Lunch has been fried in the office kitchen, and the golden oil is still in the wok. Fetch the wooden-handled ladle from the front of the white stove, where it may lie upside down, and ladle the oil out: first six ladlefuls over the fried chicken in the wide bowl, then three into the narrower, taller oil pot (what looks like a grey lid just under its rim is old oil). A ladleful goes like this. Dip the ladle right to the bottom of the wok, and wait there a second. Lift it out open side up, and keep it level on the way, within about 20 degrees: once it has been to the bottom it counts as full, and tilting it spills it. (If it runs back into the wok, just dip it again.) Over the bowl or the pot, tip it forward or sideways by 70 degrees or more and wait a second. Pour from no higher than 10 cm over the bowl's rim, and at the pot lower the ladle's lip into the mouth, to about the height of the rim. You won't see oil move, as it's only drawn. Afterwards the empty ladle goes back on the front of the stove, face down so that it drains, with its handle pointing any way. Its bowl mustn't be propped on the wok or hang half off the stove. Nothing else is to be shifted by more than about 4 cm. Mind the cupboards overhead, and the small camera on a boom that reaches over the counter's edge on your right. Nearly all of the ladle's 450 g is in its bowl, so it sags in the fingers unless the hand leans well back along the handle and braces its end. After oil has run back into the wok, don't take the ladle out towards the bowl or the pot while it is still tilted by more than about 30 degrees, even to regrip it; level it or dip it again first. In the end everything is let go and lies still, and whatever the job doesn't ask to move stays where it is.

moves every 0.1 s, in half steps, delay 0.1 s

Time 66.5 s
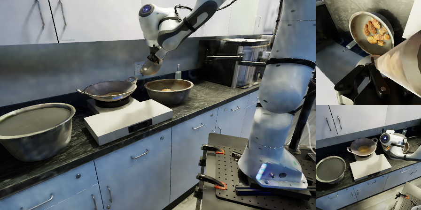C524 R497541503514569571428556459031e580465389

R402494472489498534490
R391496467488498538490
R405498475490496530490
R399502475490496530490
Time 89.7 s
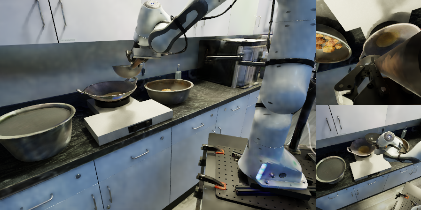C524 R466546490471578555407489466031e576466391

R574490542509508498490
R580494548509508498490
R563492542508506500490
R563496544508508500490
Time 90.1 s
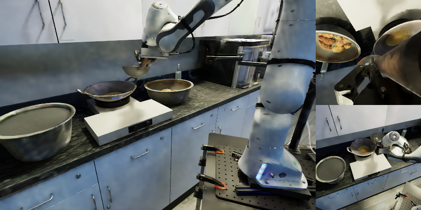C524 R479547495475579556405490472031e581465390

R565502544510508503490
R570508549510510503490
R557504542510508503490
R559508544510508503490
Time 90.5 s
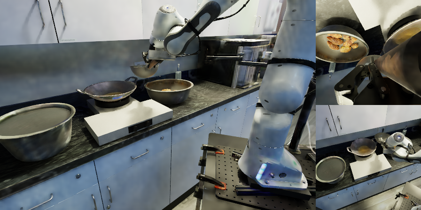C524 R490551501478578559403491477031e584464390

R559510544510508501490
R566514548510508501490
R553508543508506500490
R555512543508506500490
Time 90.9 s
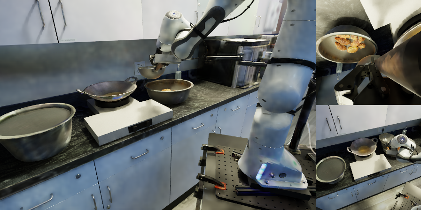C524 R499555505482577561402491482031e585464390

R556516546509506498490
R563522552512506495490
R550518546509504496490
R551522551509502490490
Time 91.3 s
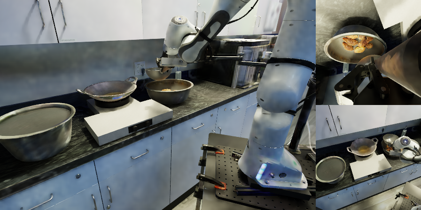C524 R508559509485577562401493485031e586464391

R552524553511500482490
R561528558512500476490
R563526558511496466490
R565520559510494455490
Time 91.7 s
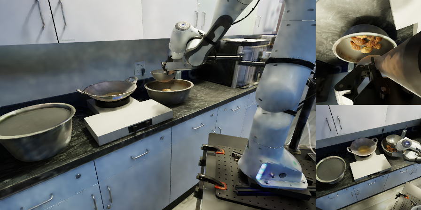C524 R519565514493576564401503485031e585465393

R556506554509490449490
R544492553511486443490
R534480552511484441490
R524474550511482441490
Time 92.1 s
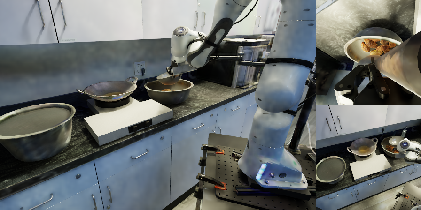C524 R528569516508576565405526481031e584465395

R515470545510482440490
R511468544510482440490
R509466544510482439490
R507464543510480439490
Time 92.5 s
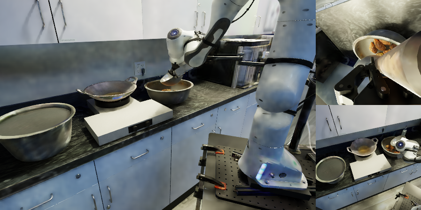C524 R533568518522571567417550473031e582466395

R505462545510480439490
R505460545510480440490
R502458546510480440490
R500456546510480440490
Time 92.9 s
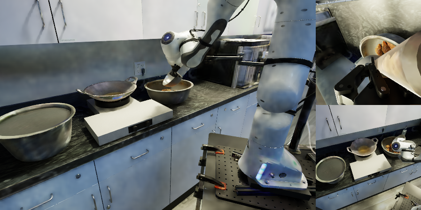C524 R535566519533564570437570466031e580466396

R496454545510480439490
R495454544510480439490
R491454543510484447490
R487456540510486453490
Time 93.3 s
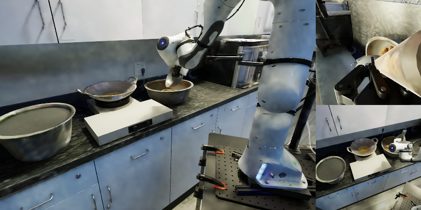C524 R537563521540555573458582461031e577467397

R487456540509486457490
R487458540511488459490
R486462536510492470490
R485464533509494480490
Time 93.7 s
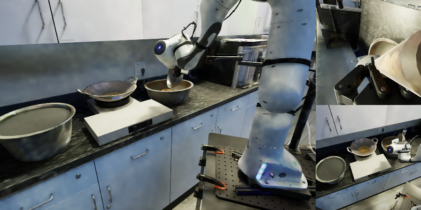C524 R537561522544548576475588459031e575468398

R484468531510496486490
R486466531511498489490
R486468531513498491490
R486468529513498491490
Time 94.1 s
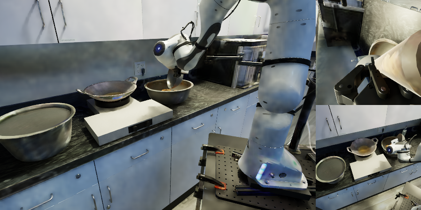C524 R537560523545546577480589458031e574468398

R487474526510500492490
R491486518507500496490
R495496511
R500502506
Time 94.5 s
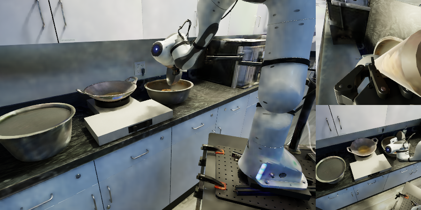C524 R535557526546541579483591462031e573469399

R504504501
R504502499
R505500497
R503498497
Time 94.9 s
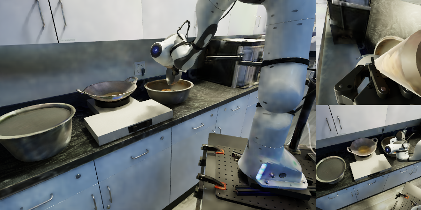C524 R535557527546541579483591463031e572469400

R503498497
R501498496
R496492493498502508490
R489486487498504514490
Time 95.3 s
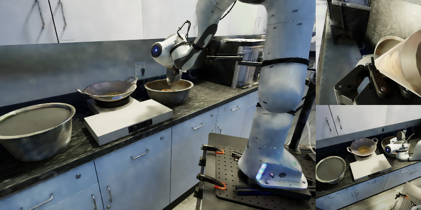C524 R535557527546541579483591463031e573469400

R473474476497506528490
R459464468496508538490
R441458457494508548490
R428456452493506552490
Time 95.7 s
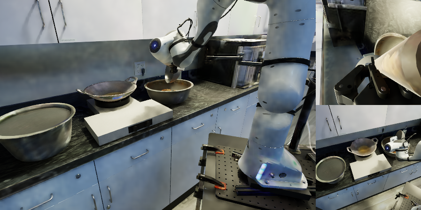C524 R531553524543546577469588465031e575468398

R435466458493504544490
R431470457491502541490
R423474455492502539490
R415476453491500541490
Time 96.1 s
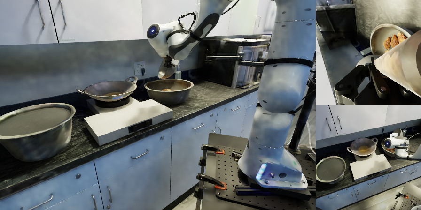C524 R523548519536555575453581464031e578466394

R406476450491498541490
R402476449489498541490
R402476449490498539490
R421482461492498531490
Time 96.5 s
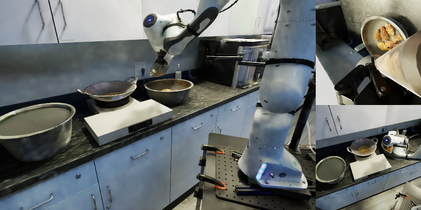C524 R509544511525564573437568462031e579465391

R419484462492496531490
R413488460489496532490
R404486456488496536490
R417486463490496530490
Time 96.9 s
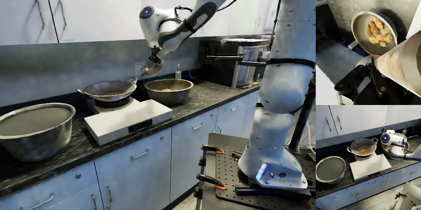C524 R501542507517568571430559461031e579465390

R413488462489496532490
R409492461489496534490
R400494457488498536490
R412496464490498530490
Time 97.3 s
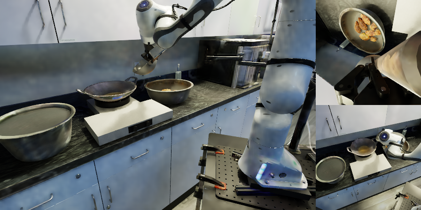C524 R490541501507572569423548458031e578465390

R408502463488498530490
R402508466487496534490
R392512463486496536490
R406510471488496530490
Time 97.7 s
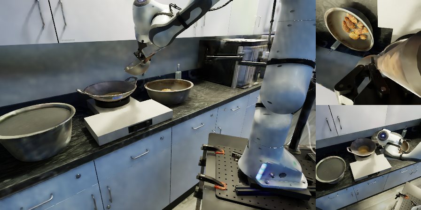C524 R478541494496576565416533456031e577466390

R404514471488498530490
R402518470486498531490
R393522467484498535490
R408518474486498529490
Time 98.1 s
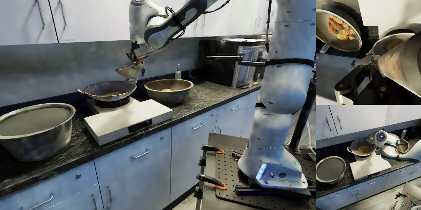C524 R467544488487579560413520455031e574466391

R410528474488498530490
R409538476488498530490
R406548473486498531490
R419542479487498526490
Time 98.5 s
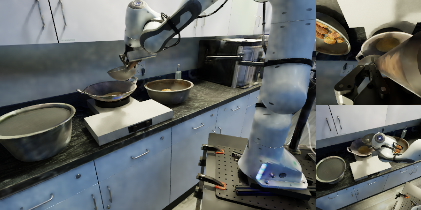C524 R457550484477580556411507455031e570468393

R428552481490498522490
R436560485491498520490
R437570487492498521490
R446558492493498517490
